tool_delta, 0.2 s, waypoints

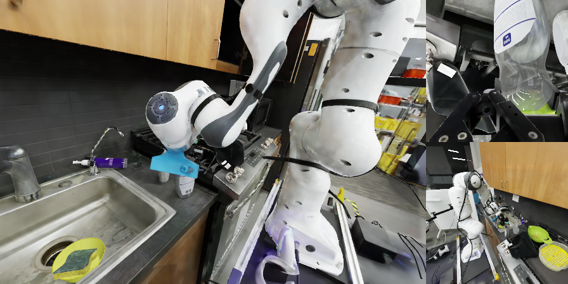R -56 307 594, 11 67 73, -99 -1 16, 57. Camera 607, 5 37 93, 99 -14 0

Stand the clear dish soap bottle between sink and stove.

R499499498498500498460
